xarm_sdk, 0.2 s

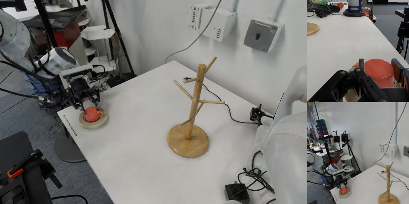R 450 211 62, -12 -97 -23, -99 11 3, 47. Camera 297 -410 631, 46 58 -67, 78 -62 0
arm.set_servo_cartesian([449.7, 210.8, 62.2, 171.8, -76.6, -88.6])
arm.set_gripper_position(459)

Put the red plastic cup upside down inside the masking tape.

arm.set_servo_cartesian([450.8, 212.3, 59.1, 176.3, -76.7, -93.0])
arm.set_gripper_position(66)
